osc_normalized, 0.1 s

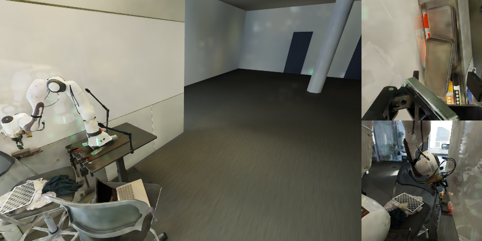R 505 -281 244, -2 -45 -89, 14 88 -45, 68. Camera 516 1583 1074, -68 -59 -43, -66 75 0

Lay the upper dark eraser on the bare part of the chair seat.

[-0.017, -0.022, -0.063, 0.005, 0.010, -0.012, -0.57]
